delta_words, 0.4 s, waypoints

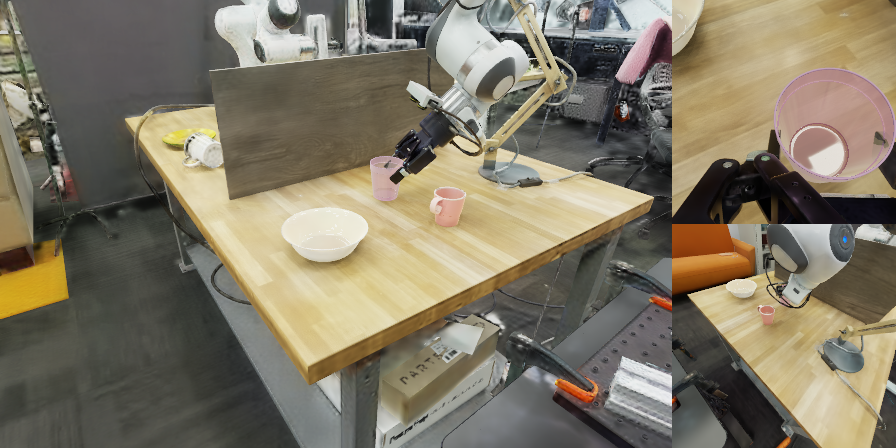R 117 353 879, -71 70 -4, -7 -1 100, 68. Camera 421, -1 48 88, 100 2 0

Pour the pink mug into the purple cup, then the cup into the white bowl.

R right 5 down 9 near 2 tipnear 1 cw 1 tipright 1 close 39
